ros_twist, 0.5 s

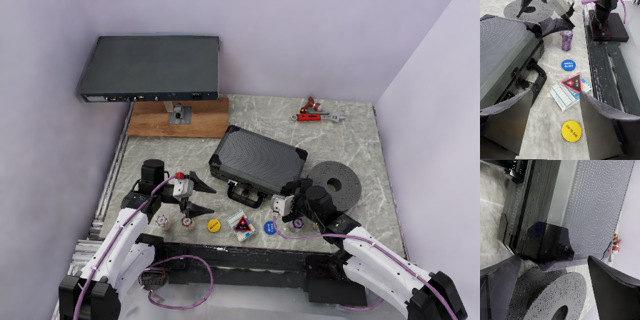R 241 -152 103, 61 51 -60, 70 1 72, 84. L 158 124 189, 3 -99 -13, -100 -3 1, 61. Camera -86 30 956, 46 1 -89, 6 -100 2

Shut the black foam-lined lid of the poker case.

right_twist: {linear: {x: 0.072, y: -0.104, z: 0.141}, angular: {x: 0.08, y: -0.16, z: -0.11}}
right_gripper: {position: 0.084}
left_twist: {linear: {x: 0.000, y: 0.000, z: 0.000}, angular: {x: 0.00, y: 0.00, z: 0.00}}
left_gripper: {position: 0.062}
